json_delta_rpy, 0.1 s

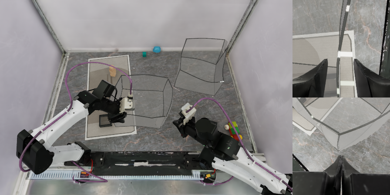R 145 -138 184, 66 65 -38, 69 -73 -4, 0. L 181 107 147, 3 -65 -76, -100 -7 2, 43. Camera -167 -24 966, 49 2 -87, 3 -100 -1

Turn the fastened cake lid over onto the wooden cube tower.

{"right": {"position": {"x": 5.6, "y": -2.4, "z": -0.7}, "rotation": {"roll": -1.9, "pitch": -2.9, "yaw": 1.9}}, "left": {"position": {"x": -1.3, "y": 4.3, "z": 12.6}, "rotation": {"roll": -0.1, "pitch": -1.4, "yaw": -2.3}, "grip": 0.92}}
